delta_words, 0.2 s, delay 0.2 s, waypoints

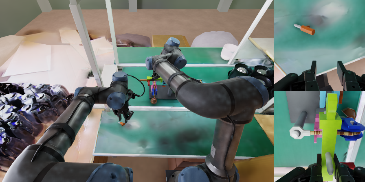R 114 715 736, -32 95 -1, 0 -1 -100, 19. L -93 754 407, -2 97 -24, 90 -9 -42, 37. Camera 914, -1 76 65, 100 1 0

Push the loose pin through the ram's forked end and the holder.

R near 1 tipaway 0 close 19 L down 6 away 6 tipaway 1 ccw 10 tipleft 12 open 1
